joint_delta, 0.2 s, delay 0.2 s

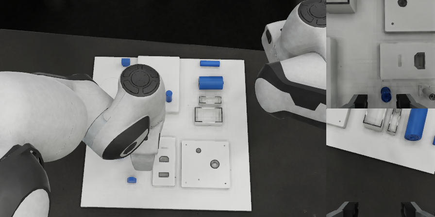R joints -35 37 35 -114 -33 141 -41, 600 -256 97, -1 0 -100, 96 28 0, 49. L joints -5 32 -16 -129 22 158 95, 485 41 42, 0 0 -100, -100 -2 0, 32. Camera 147 -15 1021, 38 2 -92, 5 -100 0

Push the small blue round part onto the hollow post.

R500500500500500500500502 L500497500496500499499499
